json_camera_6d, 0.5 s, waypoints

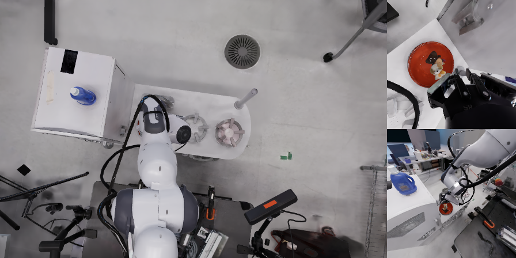R -201 -70 1393, -49 -26 83, -50 -69 -52, 28. Camera 1474, 0 -10 -100
{"arm": {"position": [-0.201, -0.070, 1.393], "rotation": [-0.709, 0.674, -0.209, -0.505, -0.692, -0.516], "gripper": 0.028}}

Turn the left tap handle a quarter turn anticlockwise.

{"arm": {"position": [-0.223, -0.118, 1.387], "rotation": [-0.780, 0.626, -0.016, -0.444, -0.571, -0.691], "gripper": 0.000}}
